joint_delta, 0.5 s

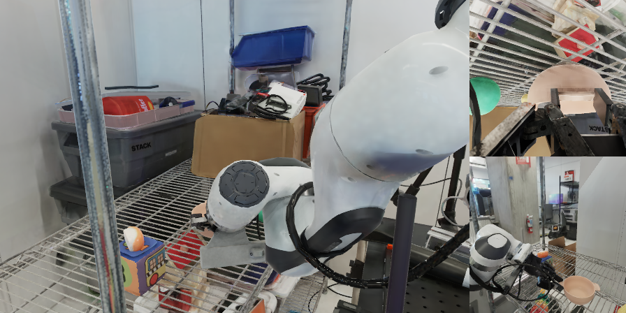R joints 64 76 -54 -116 8 176 88, 658 -32 59, 47 -63 -62, 80 60 -1, 41. Camera 305 617 469, 41 -85 -31, -90 -44 0

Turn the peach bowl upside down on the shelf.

R501505500500500505501513
